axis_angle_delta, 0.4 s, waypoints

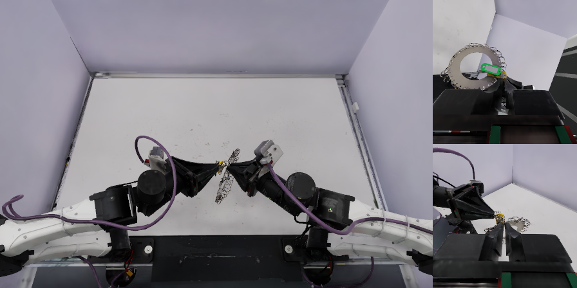R 151 -36 298, 65 76 -5, 76 -65 -7, 2. L 148 17 304, 70 -67 -23, 33 2 95, 3. Camera -172 9 946, 52 0 -86, -1 -100 0

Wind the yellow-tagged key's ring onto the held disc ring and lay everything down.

right position: 0.0 0.0 0.2; rotation: 0.95 -0.32 0.01 0.5; gripper: 0.0
left position: 0.0 0.0 0.0; rotation: 0.70 -0.67 -0.23 0.4; gripper: 0.0
